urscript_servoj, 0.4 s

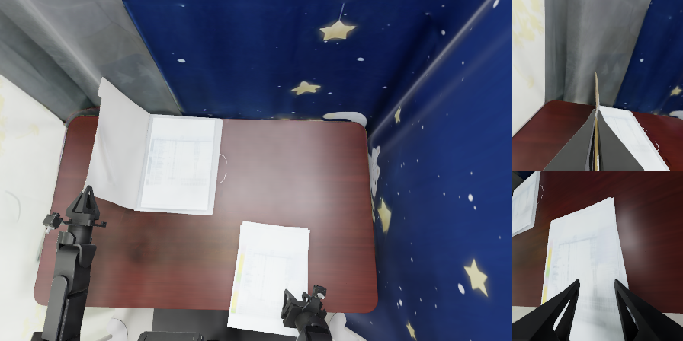R joints 49 36 12 -136 -46 -32 26, 147 -232 48, 61 21 -76, -13 -93 -35, 53. L joints -15 -27 5 117 41 5 -7, 395 314 204, 100 -6 7, -8 -97 24, 2. Camera 211 -120 1078, 27 1 -96, 3 -100 0
servoj([0.8518, 0.6280, 0.2168, -2.3685, -0.8080, -0.5660, 0.4494]) # right
rq_move(120) # right
servoj([-0.2551, -0.4627, 0.0892, 2.0373, 0.7120, 0.0930, -0.1151]) # left
rq_move(249) # left

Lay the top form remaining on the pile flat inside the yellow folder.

servoj([1.1038, 0.5617, -0.0038, -2.2957, -1.1289, -0.1827, 0.1376]) # right
rq_move(118) # right
rq_move(255) # left
